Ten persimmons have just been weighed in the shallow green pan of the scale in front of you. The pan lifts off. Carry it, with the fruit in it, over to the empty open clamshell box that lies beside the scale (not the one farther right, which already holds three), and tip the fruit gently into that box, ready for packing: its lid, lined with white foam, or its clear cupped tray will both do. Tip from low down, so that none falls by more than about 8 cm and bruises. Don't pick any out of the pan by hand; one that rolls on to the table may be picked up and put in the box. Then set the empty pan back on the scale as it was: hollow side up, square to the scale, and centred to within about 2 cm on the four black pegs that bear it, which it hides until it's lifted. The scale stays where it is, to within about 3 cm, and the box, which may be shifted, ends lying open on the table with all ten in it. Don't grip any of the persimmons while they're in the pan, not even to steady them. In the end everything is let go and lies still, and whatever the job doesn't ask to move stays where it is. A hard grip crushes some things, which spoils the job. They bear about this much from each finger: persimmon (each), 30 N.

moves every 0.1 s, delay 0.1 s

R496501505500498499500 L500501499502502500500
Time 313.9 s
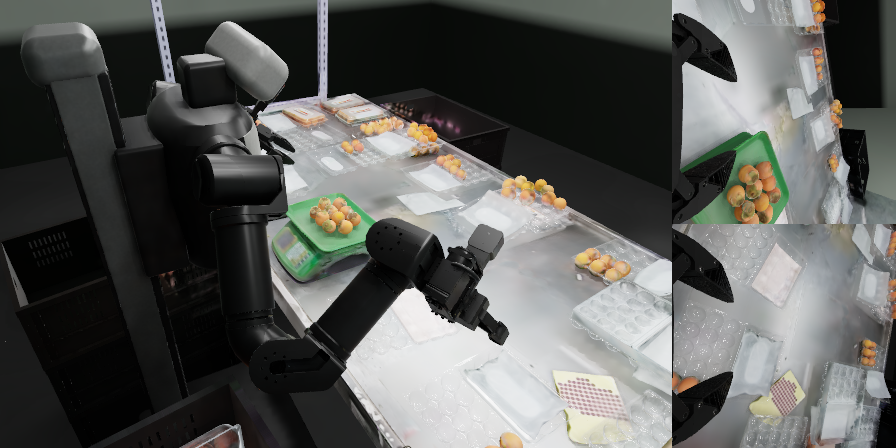C533 R566673423538583542574500433092e475649382 L467673619582557503505498400093e380663549

R492501511499497497500 L500501498504503499500
R482503524498493493493 L498505495508507498493
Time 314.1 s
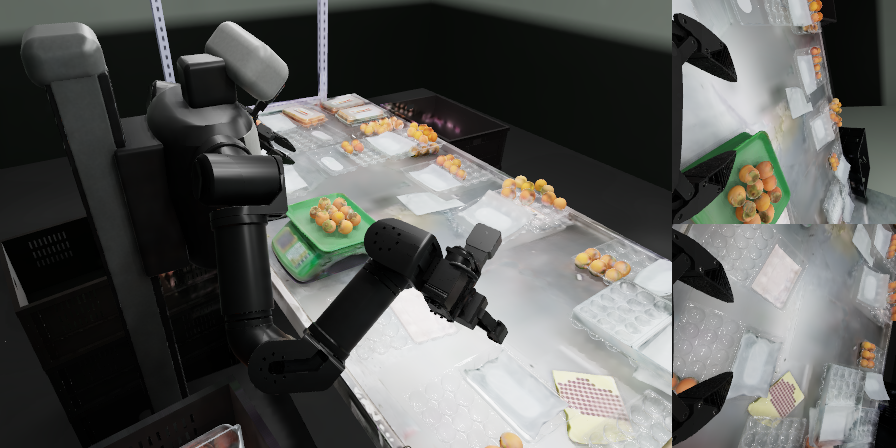C533 R565673425539582542575498434092e473651383 L468673619583556503502501400093e379663547

R473505536498488491493 L497507493511511497493
R463508546498484489490 L496510492514513497491e476493488
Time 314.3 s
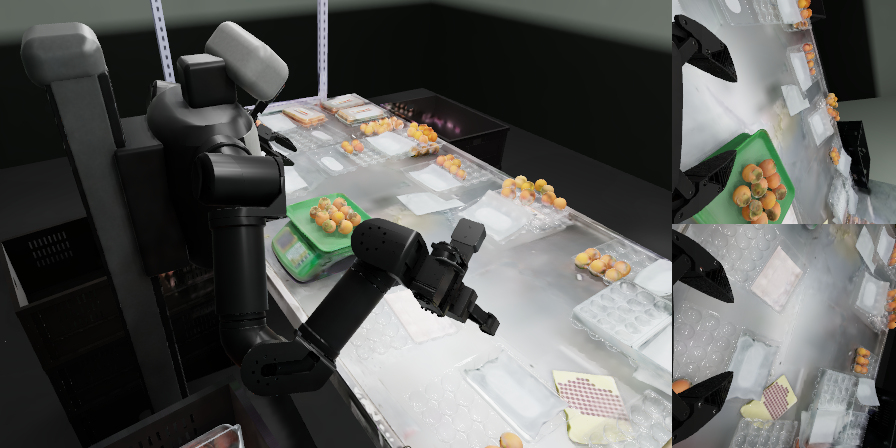C533 R560674432541580544580491441089e467654386 L468673617584554500493510401089e377663545

R460509550497483487493 L496511492516514496494e472490492
R457510554497482487493e445506509 L494513491517515497493
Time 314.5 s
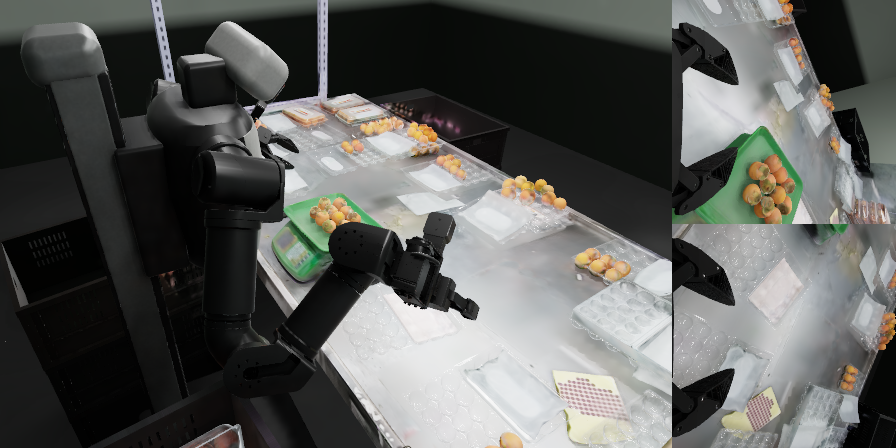C533 R553675442544576547585481451083e457657388 L468674615586550497483524404084e373662543

R457510554497481486495e446497503 L495513492517515497495
R456511553496480486493 L497511492517515497493
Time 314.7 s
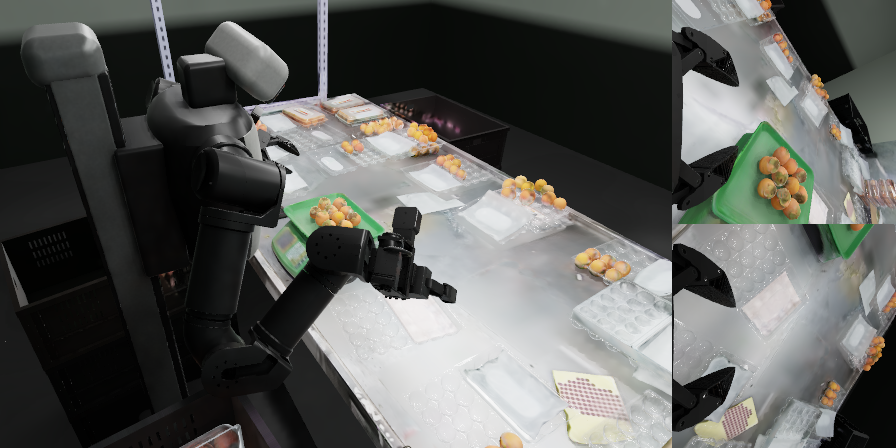C533 R546676453547572551588469464080e446656389 L467676613587549494473537411080e370660543

R455512552496480486495 L497511492516515497495e484489511
R457512551496479485493 L498511492516515496493e485488516
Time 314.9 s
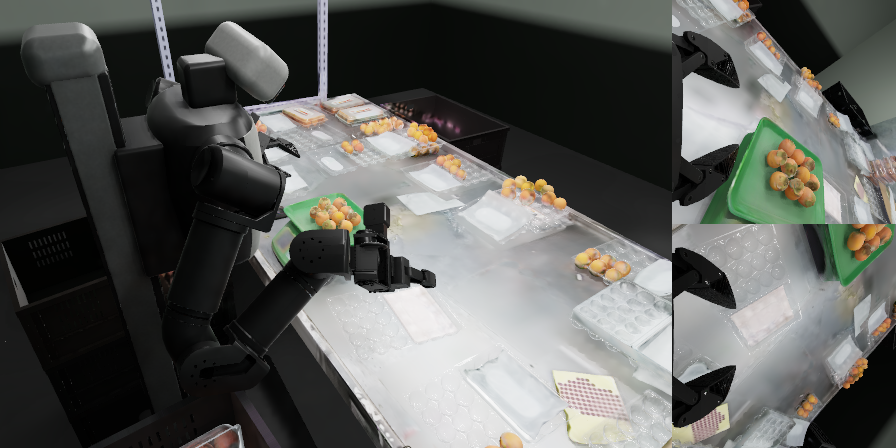C533 R538677464548568556587457478076e437654388 L467678612588547491466549420077e367658545

R458513549496479486495 L498512492517516497495
R461514546495479486493 L499511493517516497493
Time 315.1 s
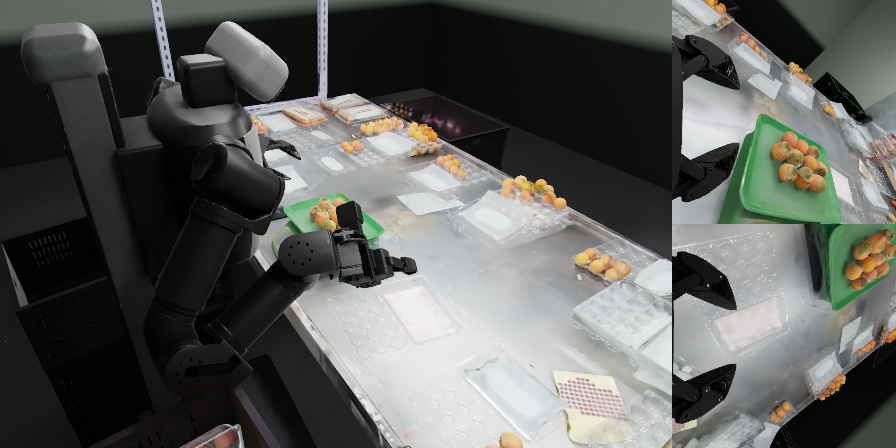C533 R529679477547563562582443496072e432649384 L467680609588546485456562435072e365656549

R463513544495478485495 L500510494517515496495
R465513541495478485493 L501509495517515496494
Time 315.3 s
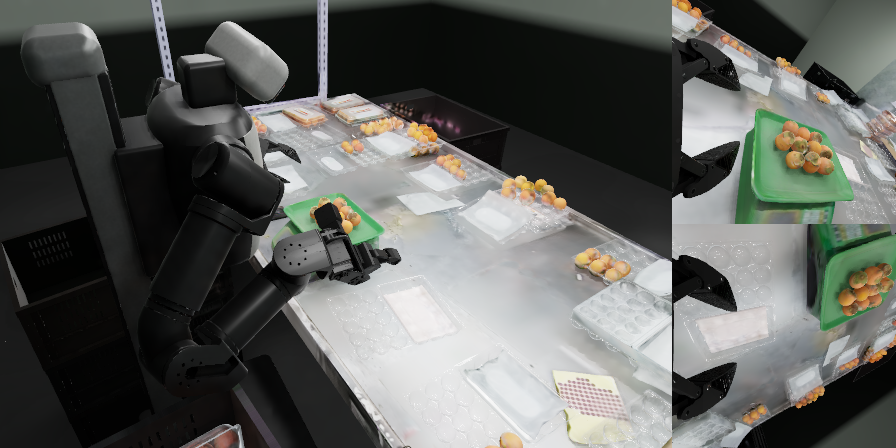C533 R523681484545560566576435507070e433647381 L467682608587545482453570446069e366656552

R468513538495479485495 L502509495517515496495
R472511536496479485493 L503507496517515496493
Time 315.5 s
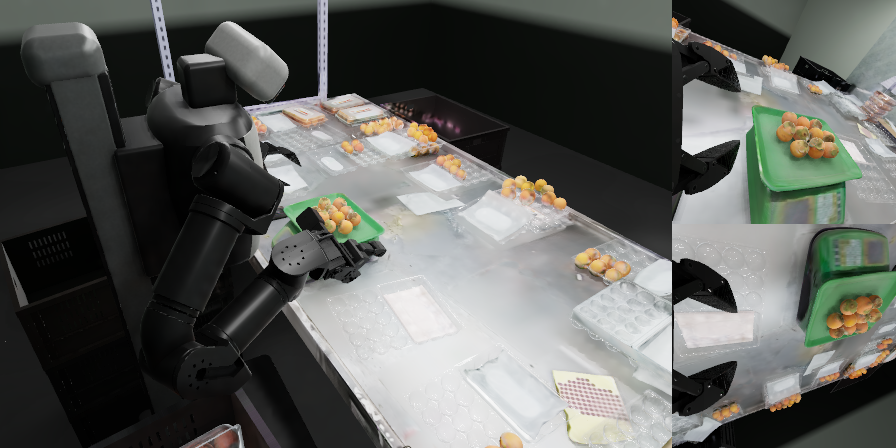C533 R517683492542558570566428521066e437646378 L467683606586545478450577461066e368655556

R475509535496479484495 L502507496517516496495
R478509531495479483493 L503506497518516496494
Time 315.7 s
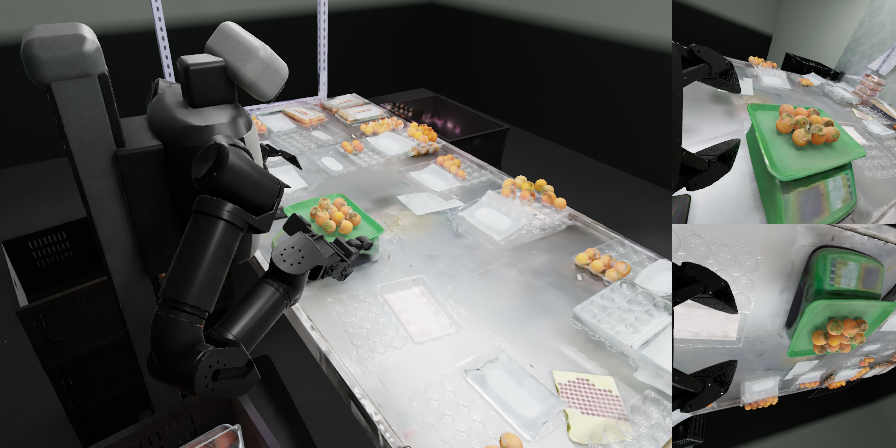C533 R512685499537555574553421532063e441646377 L467685605585546473448583478063e370654561

R480508530496478483495 L504506498518515496495
R484508527496479483493 L505505498517515495493
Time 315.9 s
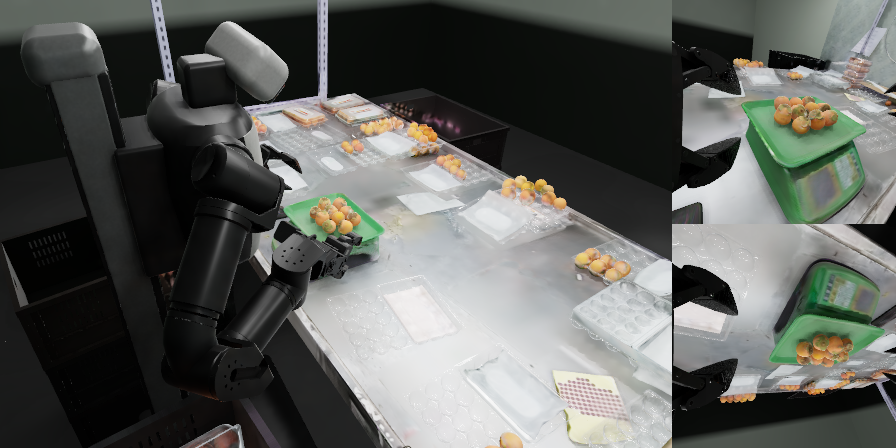C533 R506687507530553579532416544059e449648377 L467688603582548469449586500059e376654567

R486508524495480483495 L505504499517515495495
R488507521496479483493 L505502500517515494494e493478527
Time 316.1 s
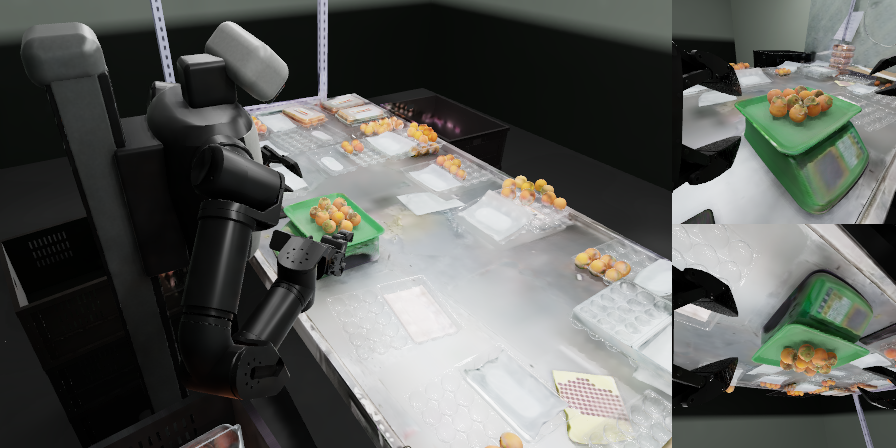C533 R504688511526553581519415549056e454648378 L468689602580549466452587512056e377653570

R491507519496479483495 L502502500518516495495
R495507515496481483493 L500506496520517496493e485478518
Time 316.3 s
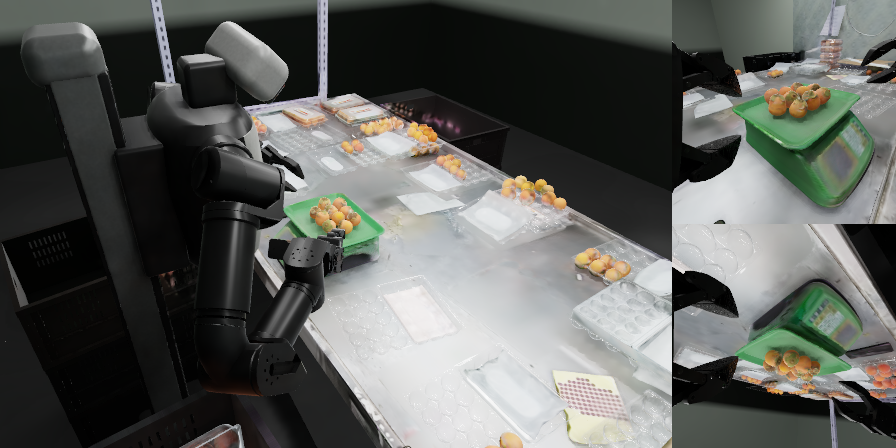C533 R501690514520552583500415553052e461649379 L470689603580549465457587523053e376649574

R496505513497482485495 L500507495521519496495e488482514
R499505509497486488493 L501505495518517497493e487481513
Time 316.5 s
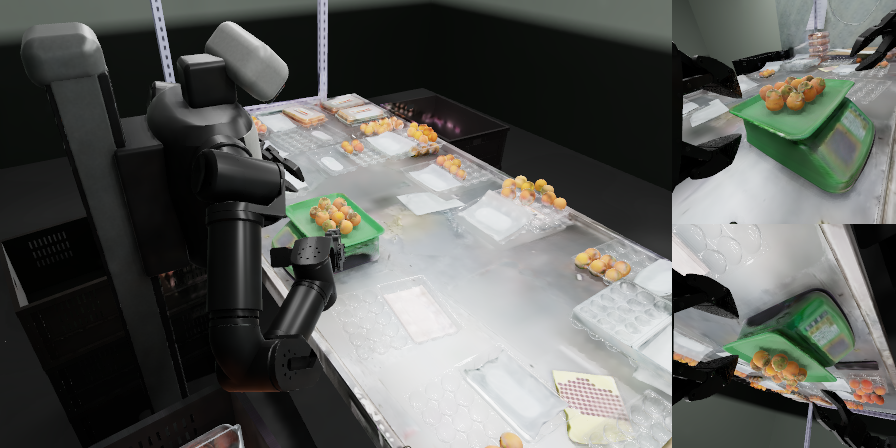C533 R500691517514552584484417554049e467649380 L470691602577551463462584538049e374646577

R501503506497489490495 L502502495515514497495
R500503505498493494493 L501505494508508500494
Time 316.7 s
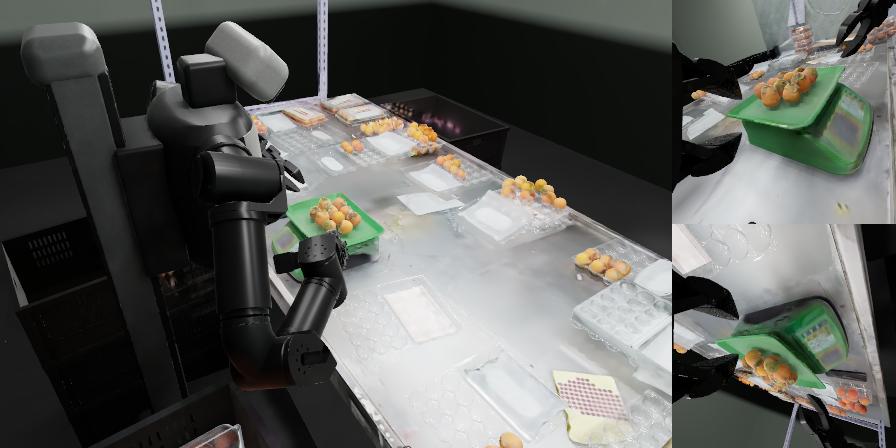C533 R500692519511553584474420554046e471649381 L470691602575554462469580551045e372643579

R501504505500497497495 L501507494502503501500e491486507
R500503504 L501503497e492488506
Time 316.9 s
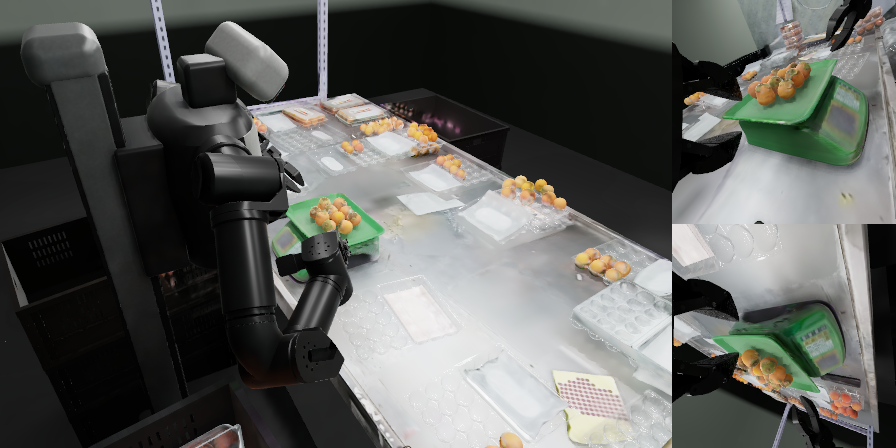C533 R500692519511553584470421553042e473650382 L472691601575554461471580553042e370640580

R499501502 L496505498
L499502499
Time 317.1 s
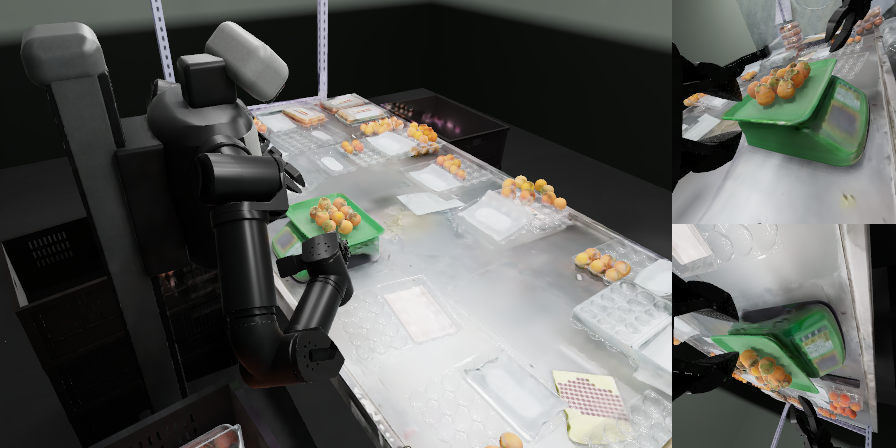C533 R500693520510553584470421553041e473650382 L471692601574555461470579553042e369639581

hold
hold
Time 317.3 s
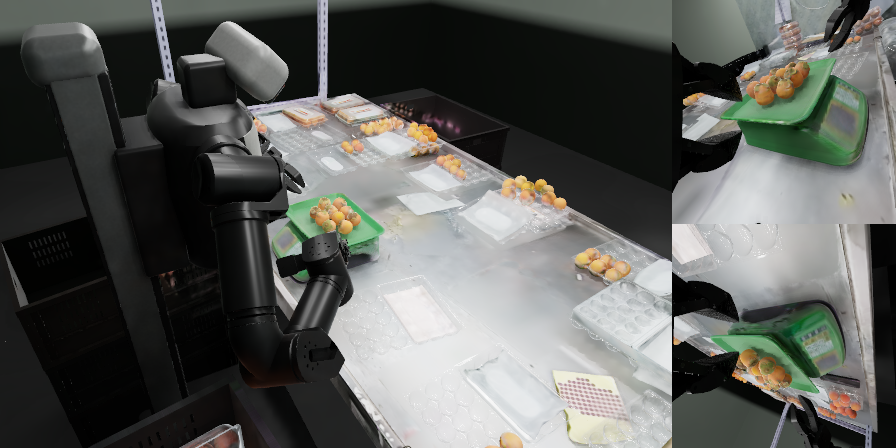C533 R500693520510553584470421553041e473650383 L471692601574555461470579553042e369639581

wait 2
R500502505 L503504497
R500505509 L506507495
R500509516500499500494 L511511491500500499494e498499500
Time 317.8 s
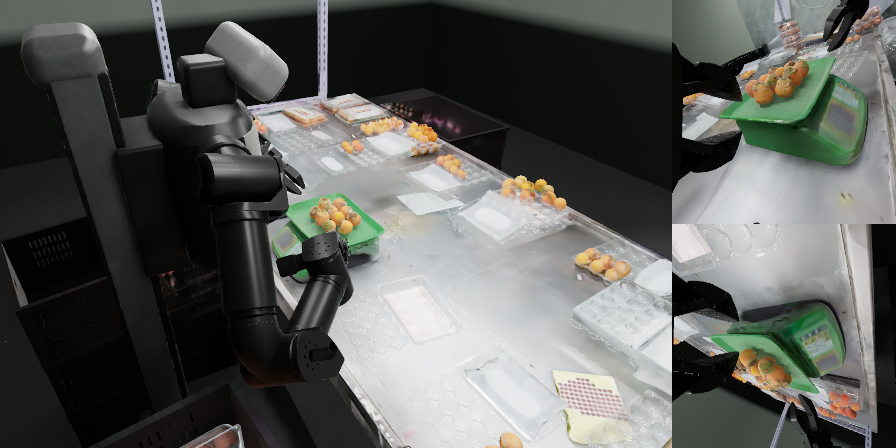C533 R500693522510553584470421553041e473652385 L472694600573555460469579553042e370639581

R500513521499499500494 L516514489500499499494e500499501
R502513522500500500492 L513517487500500501493
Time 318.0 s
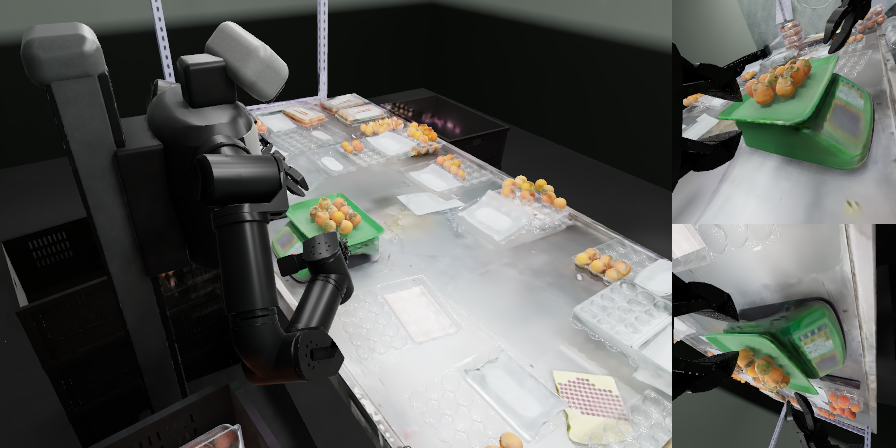C533 R500696526510553584470421553037e473654388 L475696599575554462470579553038e370639581

R502511520500500500495 L514514487500501501495
R501510515500500500494 L515509492500500500495
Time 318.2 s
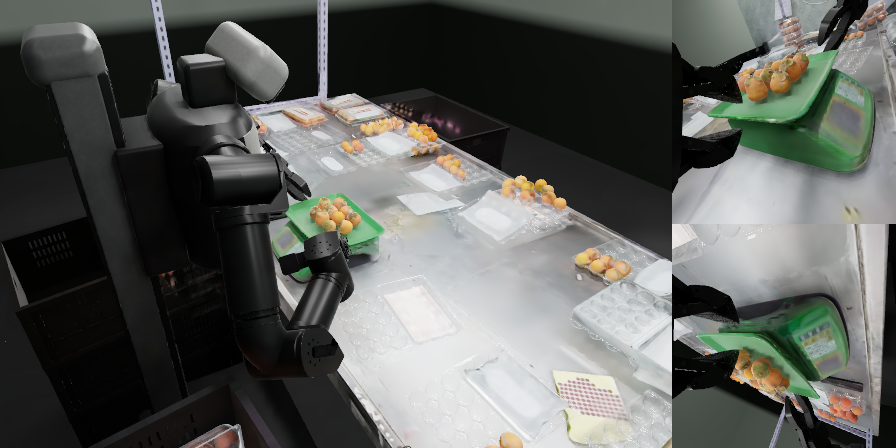C533 R500699530510553584470421553034e473657392 L478699596574555461469579553034e371640580

R502507513 L512507494
R501505508500500500495 L508505496500500499495
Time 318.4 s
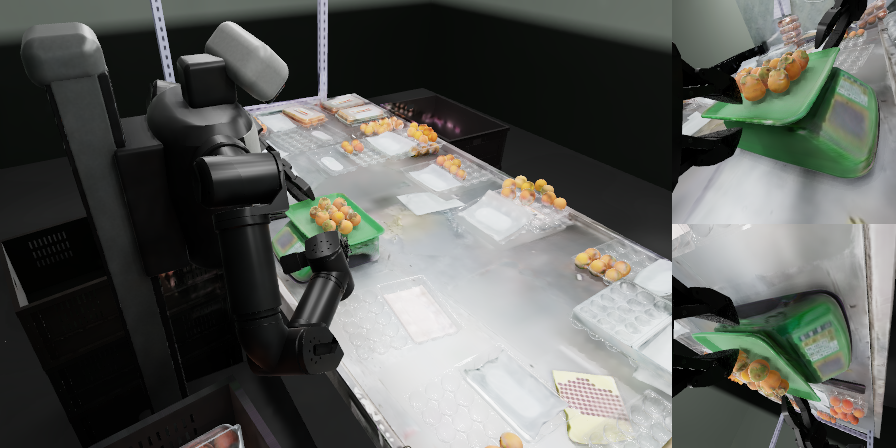C533 R500700533510553584470421553031e473658395 L480701595574555461469579553032e372642580

R501503506 L505503498e501499502
R500502503500500500470 L503501499500500500469e500497503
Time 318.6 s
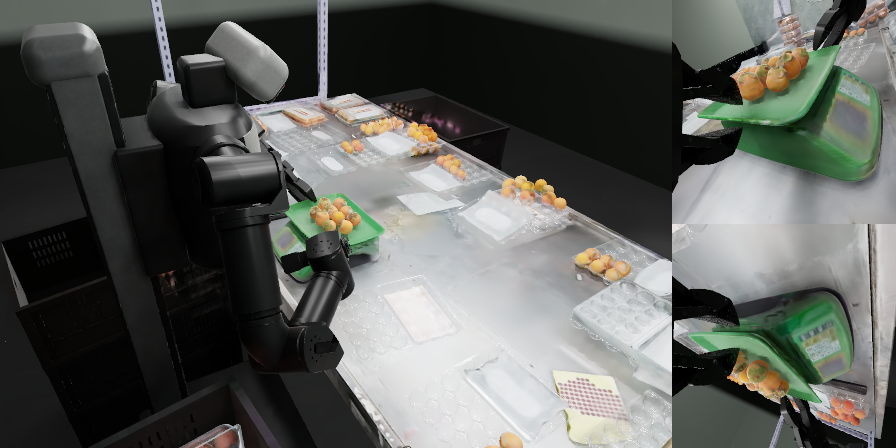C533 R501701534510553584469421553029e473659396 L481702594574555461470579553029e373642580

R500500501500500500471 L500500499500500500471
R500500500500500500480 L500501500500500500481
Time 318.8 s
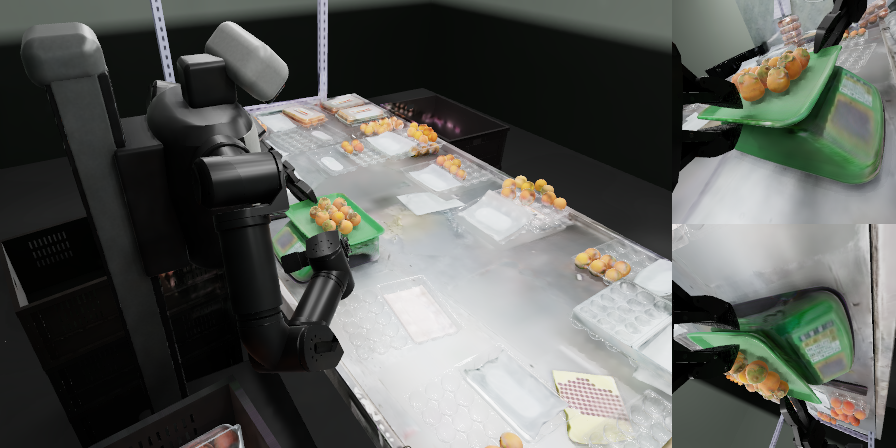C533 R500701534510553584469421553005e473659397 L481702594574555461469579554006e373642581

R500501499500500500495 L500500500500500500495
R500501499500500500495 L500500500500500500495
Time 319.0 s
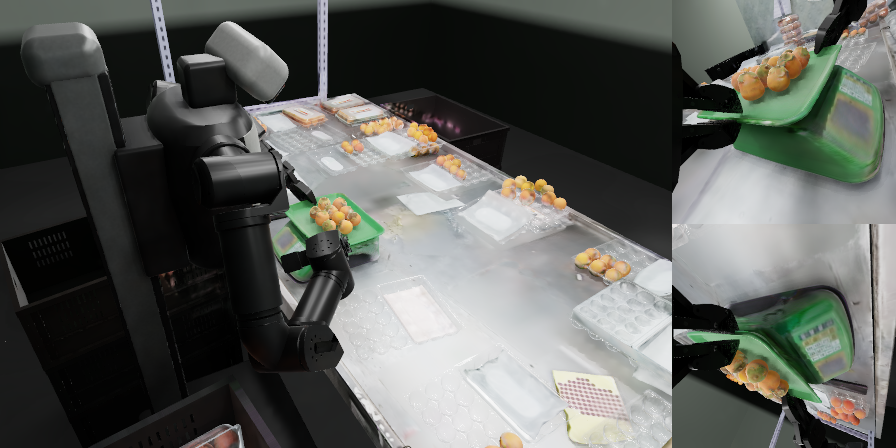C533 R500701534510553584469421553006e473659397 L481702594574555461469579554006e373641581

R500501499500500500495 L500500500500500500495
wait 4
R500498499 L500496500
R500495499 L500493500
R502487496 L502486496
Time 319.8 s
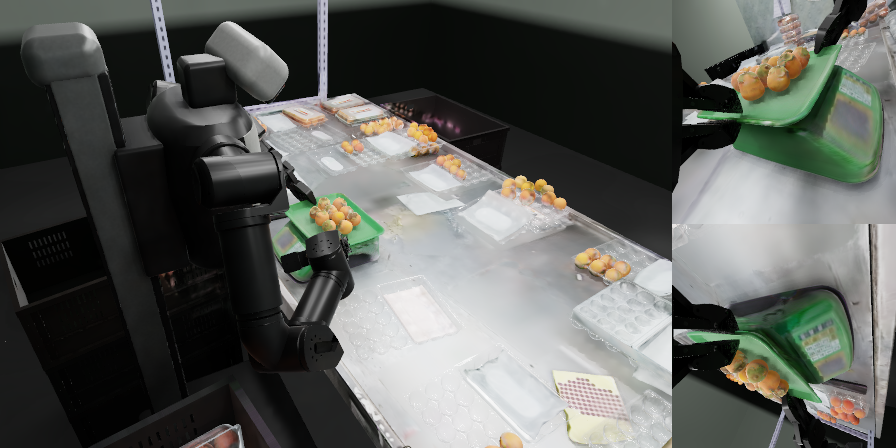C533 R500700534509553584470421553006e474659396 L481702594573556461468578553006e372641581

R505480493 L505479493
R510482480 L511481482
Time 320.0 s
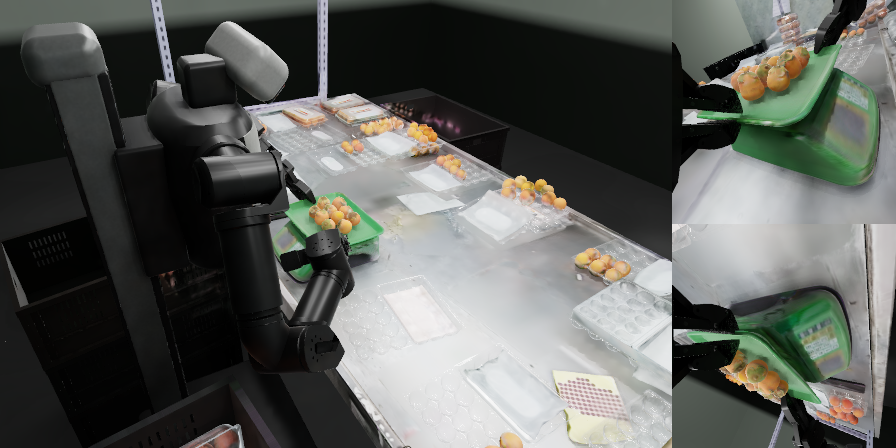C533 R501697532509554584470421554005e474657394 L481698592573556461468578554006e372642580

R512489469501501500495 L515488471500501498495
R514495461 L517494463e498508490
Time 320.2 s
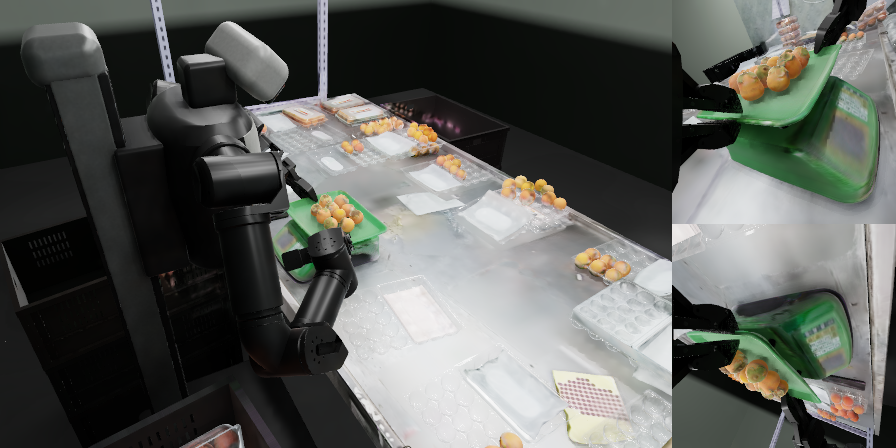C533 R503695526509553584470421553006e475654389 L484697586573556461469578554006e371643578

R516497458500502499495 L519495460500501498495e498509489
R516499456 L519497458
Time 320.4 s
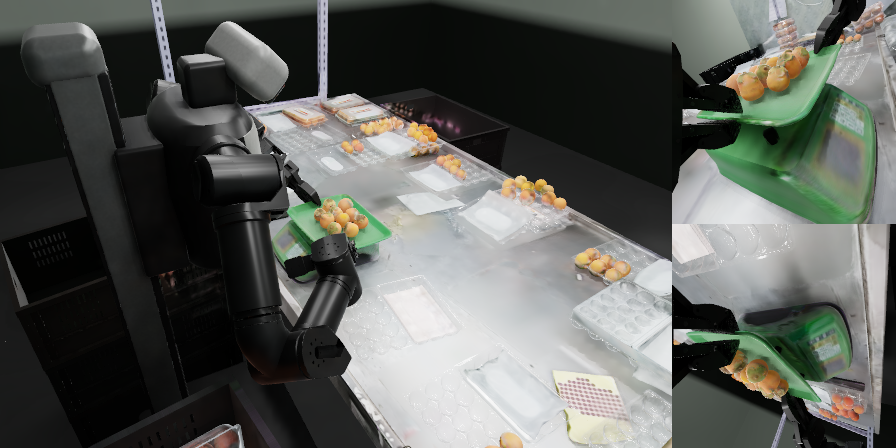C533 R506695518510553584470421553006e475648382 L487696578573556460470578554006e371645575

R516499456500502500495 L519497457500501499495
R516502456500503501495 L520498458500502501495
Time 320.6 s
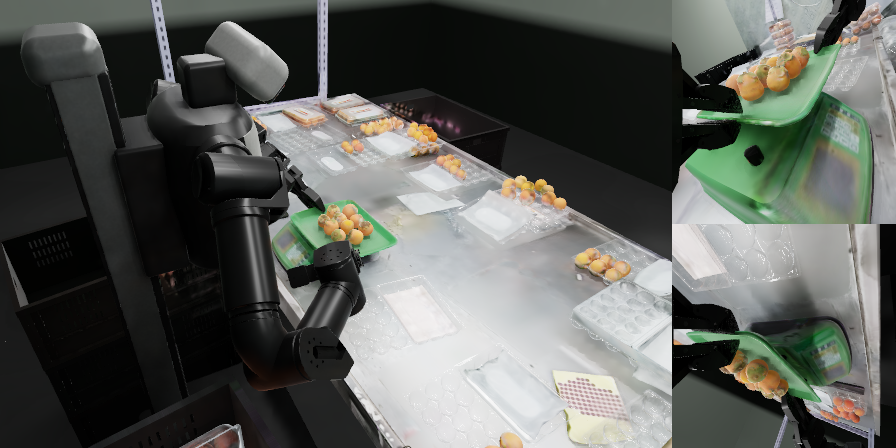C533 R508695508511553584471421554006e476641374 L490696569572556459470578554006e372648573

R515505456501503502495 L520498458501502502495
R516508457501502503495 L521498458501502502495
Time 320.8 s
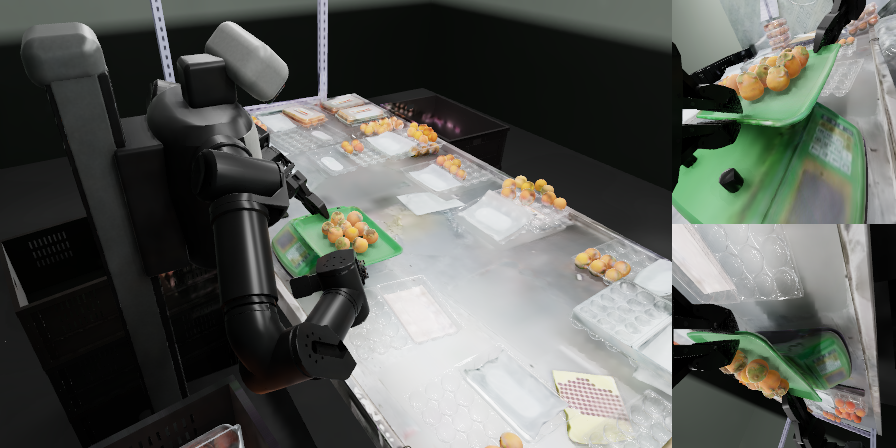C533 R511696500512552585473420553006e476633369 L494697560570558459469577556005e374651570

R516510456501502505495 L521498458501502503496
R515514458502503506495 L521500459502502503496
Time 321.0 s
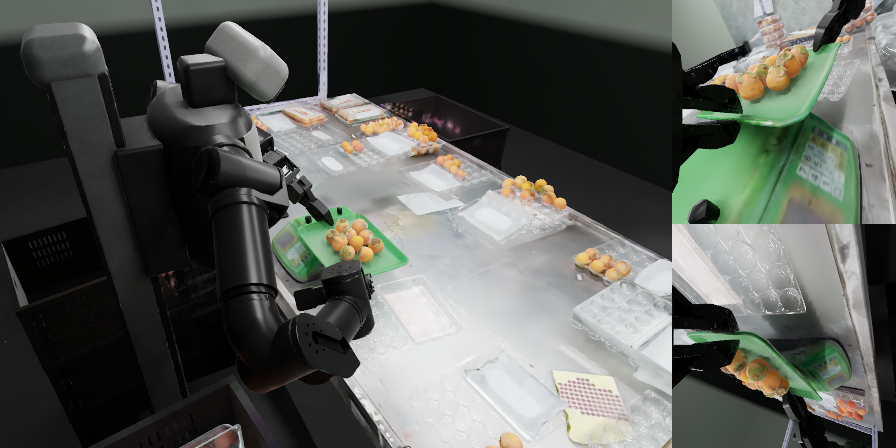C533 R514698491510551585477418552006e477626365 L497698552567561458467575557005e377654568

R515518459502502505494 L520502461502501504496
R512517463501502505494e509480495 L518502465502501504496
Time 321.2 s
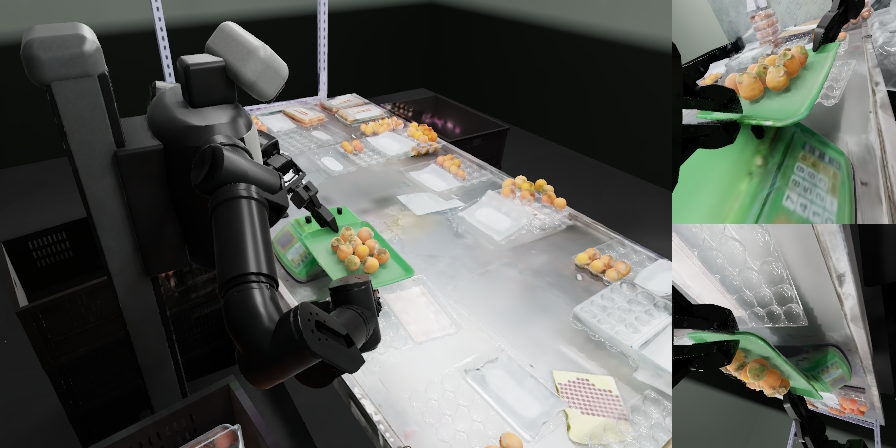C533 R516701483509550586481416551006e479621363 L500700544564565459464573559005e380657566

R512514468501502505494e510484497 L517499469502501504496
R509514477501501504494 L514500477502501503496e515506497
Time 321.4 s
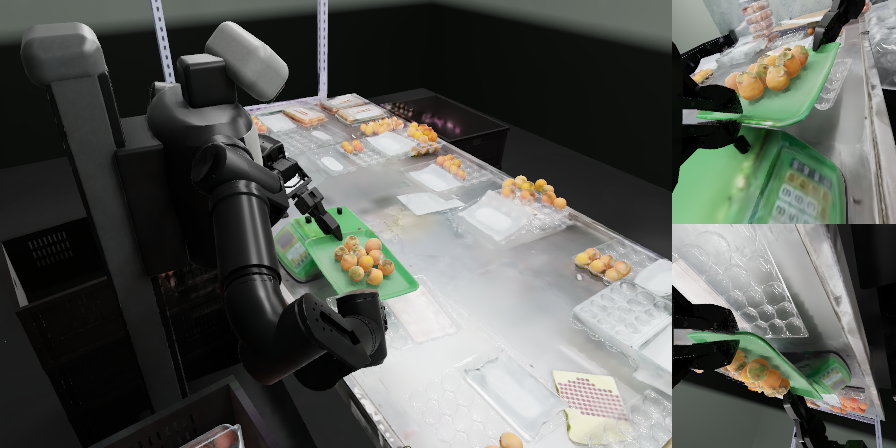C533 R518704476508549587485415550006e480618362 L503701537561568460462570560005e384659564

R508514483501500503495 L511502483
R506510490 L508500490500500500496
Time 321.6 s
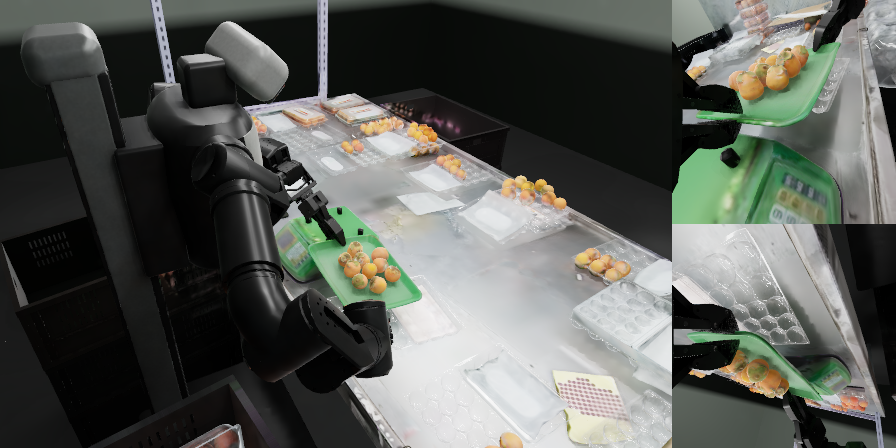C533 R519707472507549587487414549006e481618362 L504702533560570460461569562005e386660563

R505506494501501501495 L507498495
R504502498 L506496498
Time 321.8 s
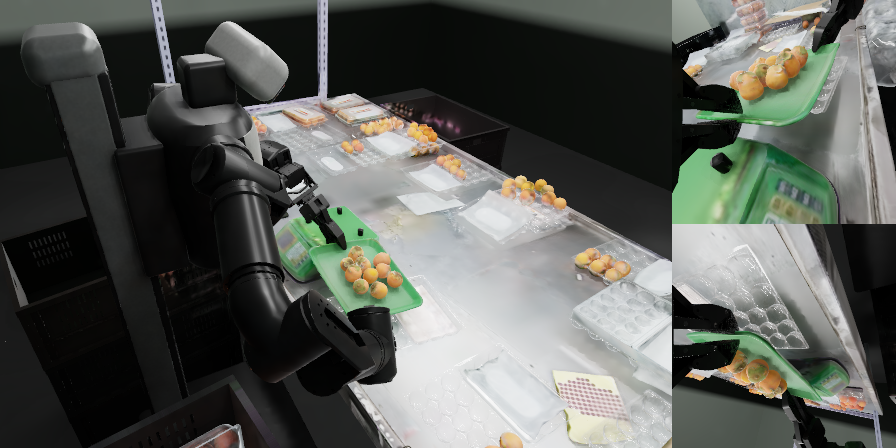C533 R520708471506548587488414549006e481618362 L505703532559570460460568562005e387660563

R502500499 L505496500
R502499500 L504495501
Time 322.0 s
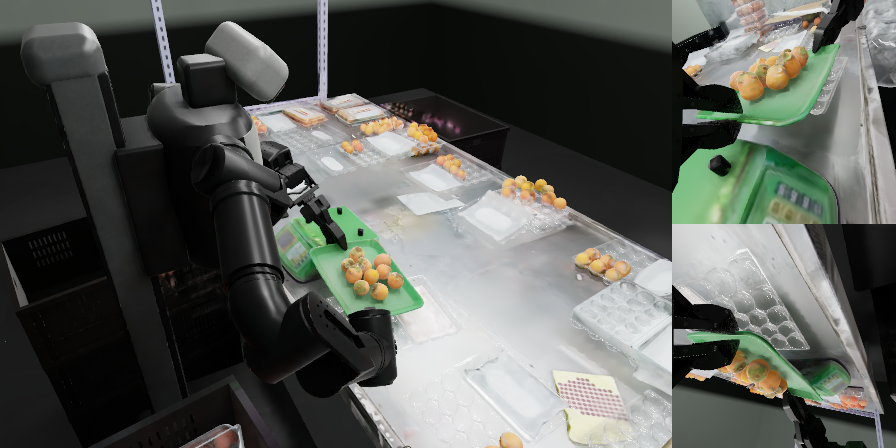C533 R520709471507548587488414549005e481619362 L505703532559570460460568562005e387660563

R502499501 L504495501
R502499501 L504495501
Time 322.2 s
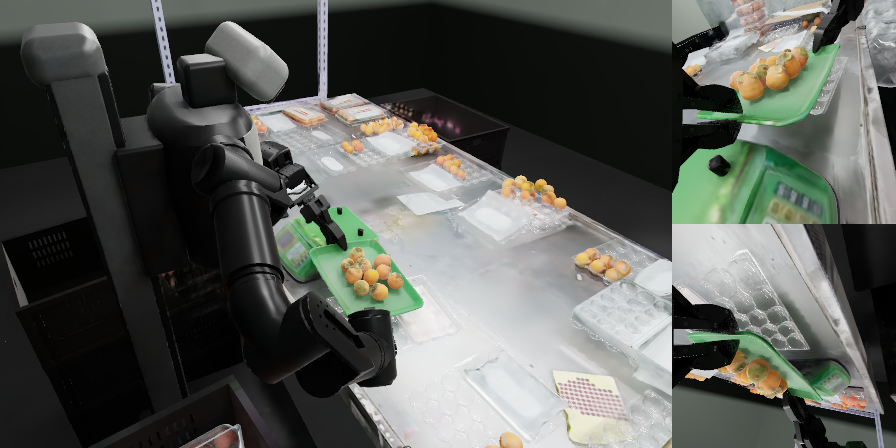C533 R520709471507548587488414549005e481619362 L505703532559570460460568561006e387660562

R502499501 L504495501
R502499501 L504495501
L503496501
L502497501
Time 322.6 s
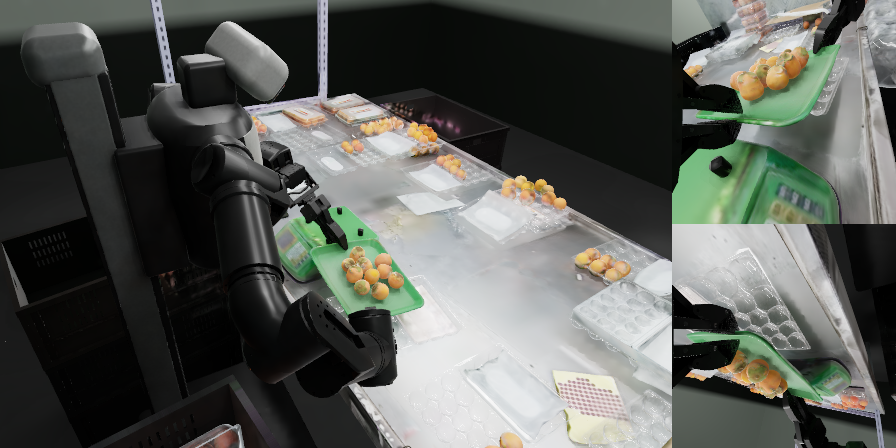C533 R520708471507548587488413549005e481619362 L505703532560570460461569561006e387660562

L501498500
L501498500
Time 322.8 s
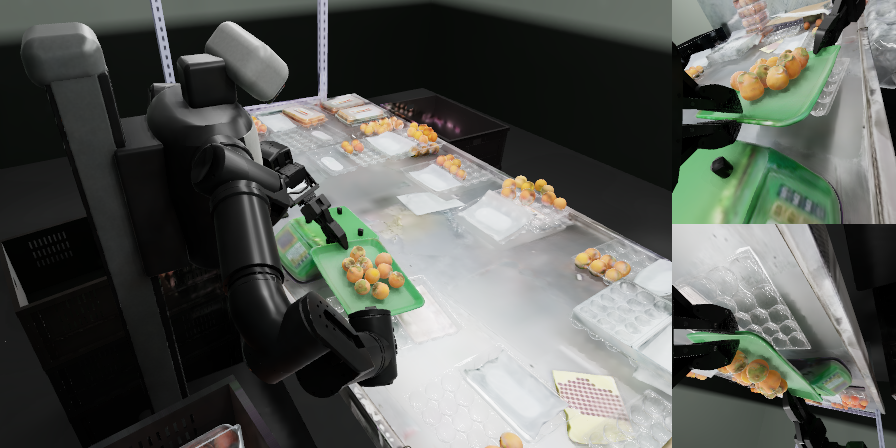C533 R520708471507548587488413548005e481619362 L506703532560570460461569561006e387660563

hold
hold
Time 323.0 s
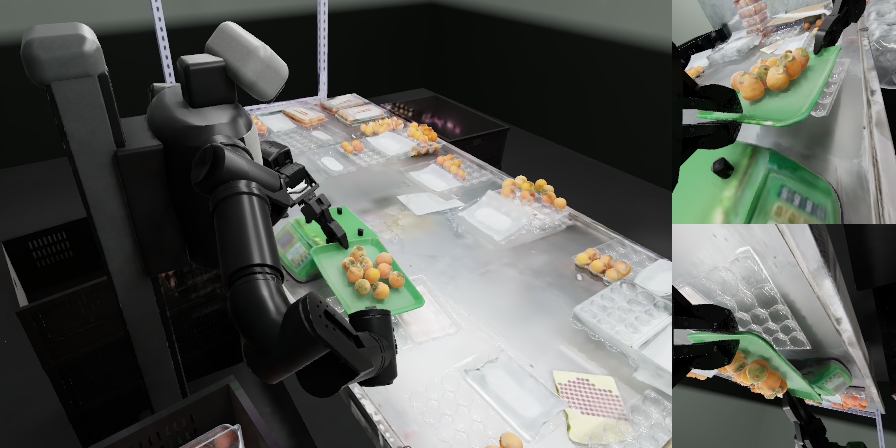C533 R520708471507548587488413548005e481619362 L506702532560569460461569561006e387660563

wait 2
R500501500501500505495 L502495500502500505495
R501501500502500510495 L504490500503500510495
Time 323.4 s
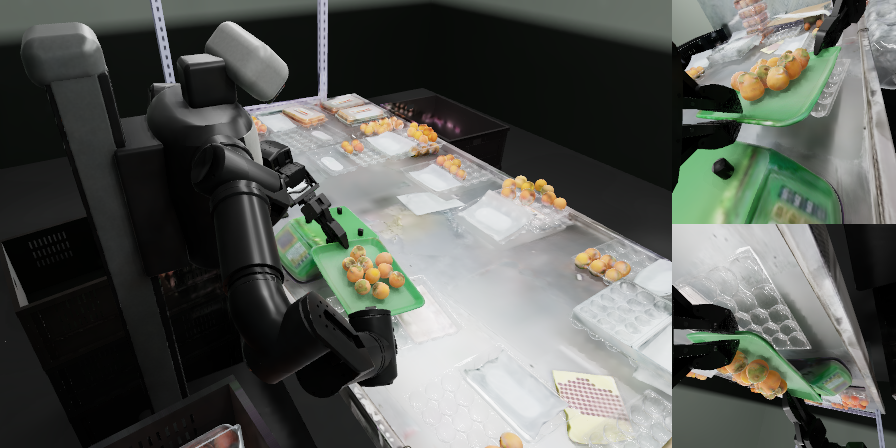C533 R520709471505548588491413548005e481620363 L505702532557572461458567561006e390661563

R504500501503500510495 L508486500504500510495
R504500501503500508495 L506490500503500508495
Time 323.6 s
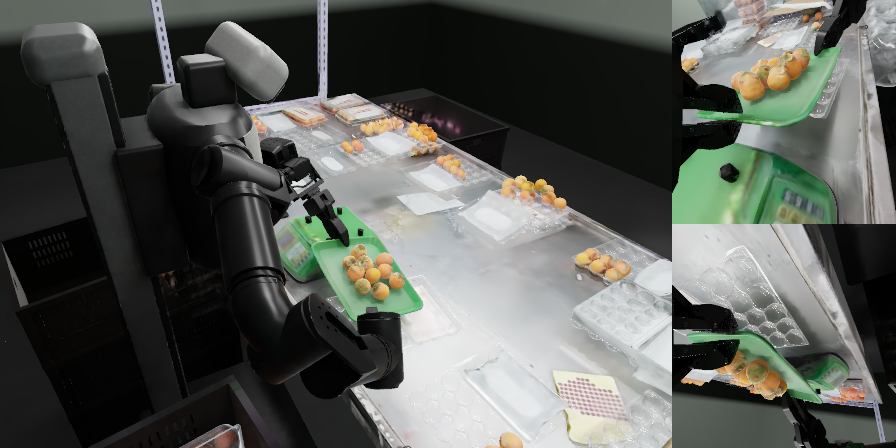C533 R520708471501546589498411546005e482622364 L507698532552577463453562563006e394661564

R504499500503500507495 L506491499503500508495
R504498500502500508495 L506492499503500509495
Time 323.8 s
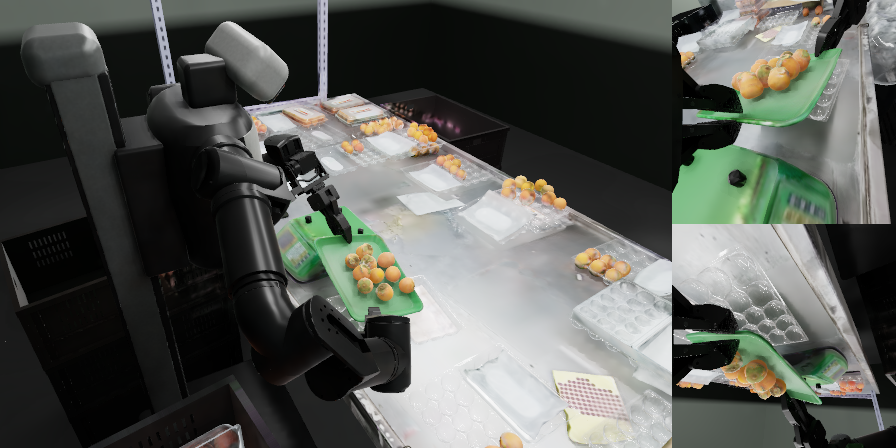C533 R520709471499544590503410544005e483623365 L508696532547580464449558564006e399661565

R506497501502500509495 L509490500503500509495
R505498501502500508495 L507492500503500508495
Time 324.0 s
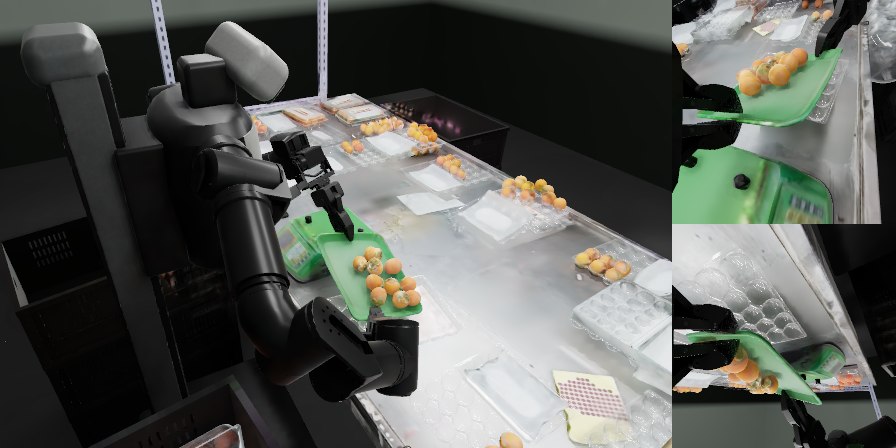C533 R521708471495543590509410543005e484625367 L509694531542584465445554564006e405660566

R506497501503500507495 L507492500503501507495
R505497501502500507495 L507492500503501508495
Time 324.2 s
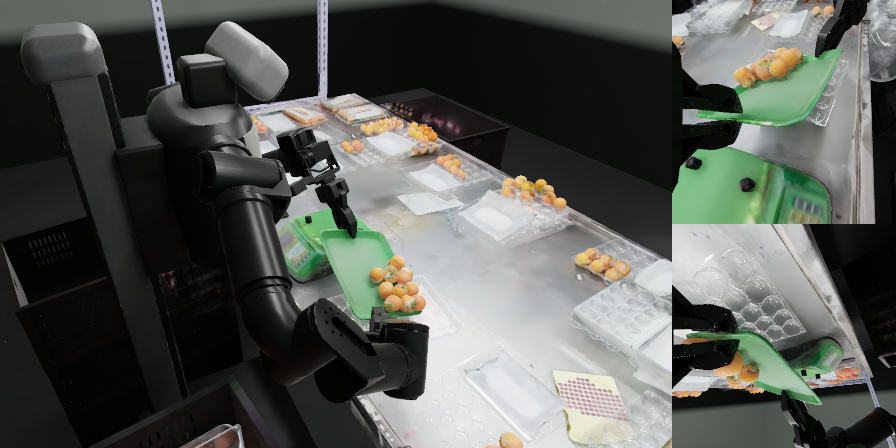C533 R521708471493541591514410542005e485627369 L510692531537587467443550565006e410660567

R506496501502501507495 L509491501503500509495
R506496501502501506495 L507493501503500507494e521486517
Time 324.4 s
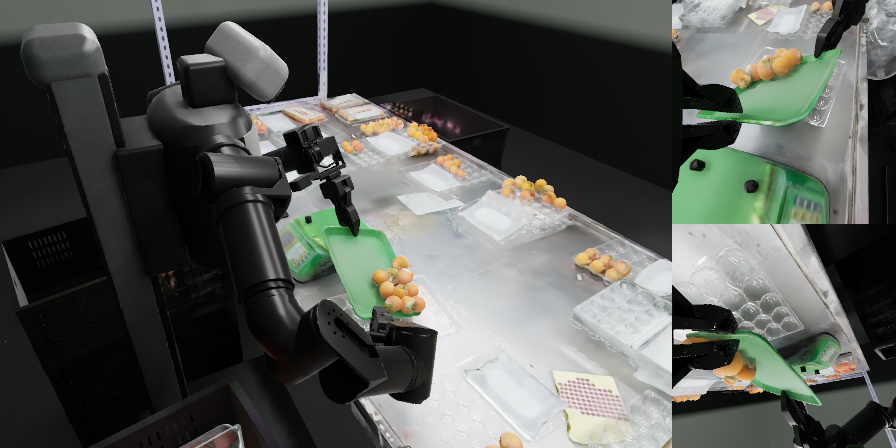C533 R522707472491539591519411541005e486629370 L512689531532589468440545566006e416658568

R506496501502500506495 L507494501503500506494e519482521
R505495502502500507496 L506494502504501508494
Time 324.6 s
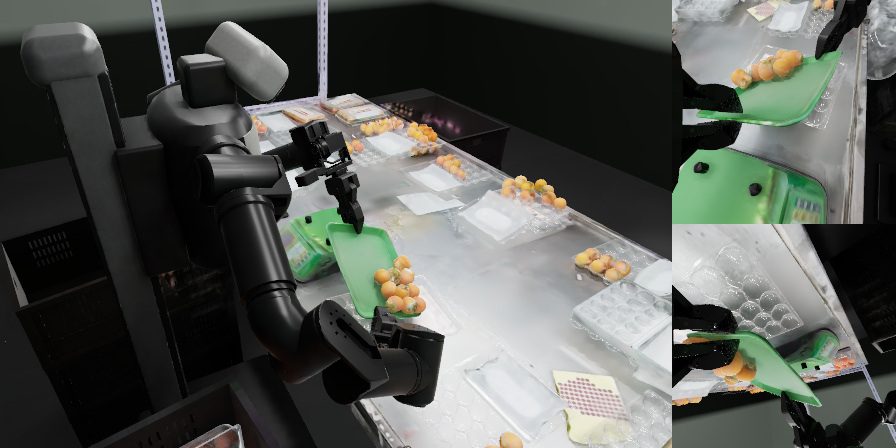C533 R523706471489538592523411540005e488630372 L514687531528591469438542566007e420656571

R505496502502500506496 L506495502503501507494
R506496502502500505496 L506495503503500506494e519484513
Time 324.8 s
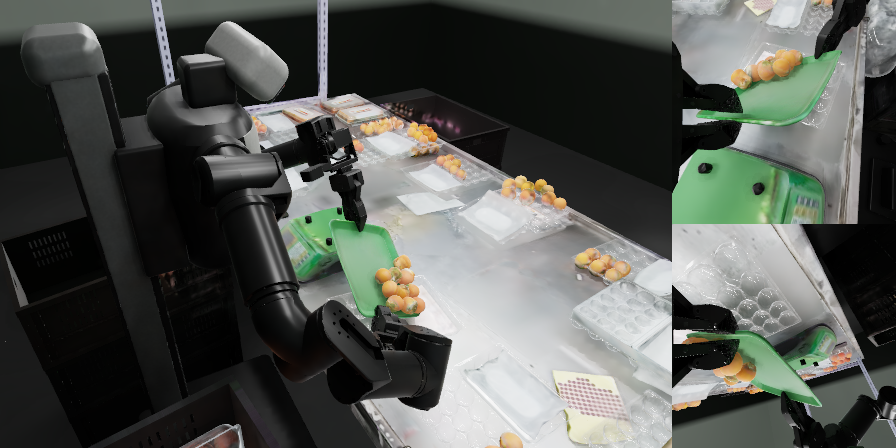C533 R523706472487536592528412539005e489632373 L515685531524592470436538567007e425653573

R505497503502500505496 L505496503503500506494e518480517
R504498504503501504496 L504496504504501504494
